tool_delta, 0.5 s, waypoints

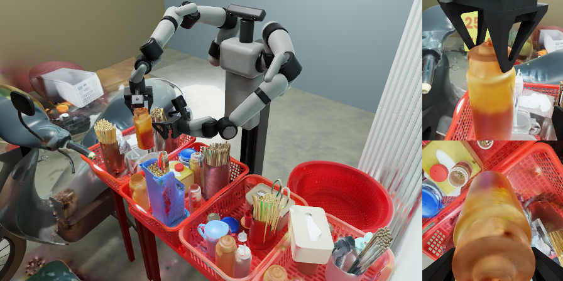R -267 588 1052, -1 100 1, -99 -1 -17, 55. L -178 593 1001, -84 8 54, 54 0 84, 89. Camera 983, 0 56 83, 100 0 0

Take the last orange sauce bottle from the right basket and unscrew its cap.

R500499499500500500459 L451494577499499500501
